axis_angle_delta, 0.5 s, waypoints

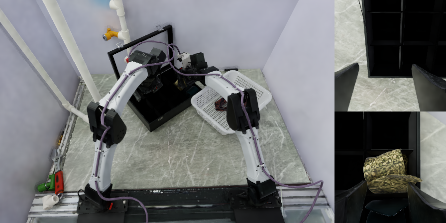R 587 -58 89, 62 45 -64, 59 -81 0, 61. L 423 131 186, 39 30 -87, 59 -81 -1, 80. Camera -141 32 851, 57 0 -82, -2 -100 -2

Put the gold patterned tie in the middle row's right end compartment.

right position: -3.2 -2.2 3.1; rotation: -0.57 0.82 0.02 10.5; gripper: 7.3
left position: 0.0 0.0 0.0; rotation: -0.98 0.20 -0.05 0.1; gripper: 8.1
